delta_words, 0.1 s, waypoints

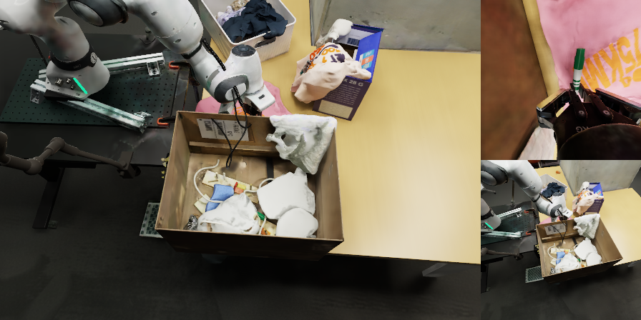R 63 1004 645, 16 98 -15, 17 12 98, 17. Camera 1046, 0 89 46, 100 0 0

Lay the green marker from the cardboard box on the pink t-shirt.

R right 2 down 12 away 5 tipaway 1 ccw 1 tipright 1 close 16
